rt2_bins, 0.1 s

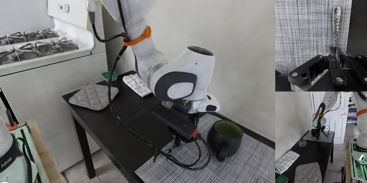R 490 -215 25, -2 2 -100, -3 100 2, 6. Camera 109 -438 507, 54 65 -54, 77 -64 0

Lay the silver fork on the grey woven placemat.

0 128 128 127 127 128 128 255
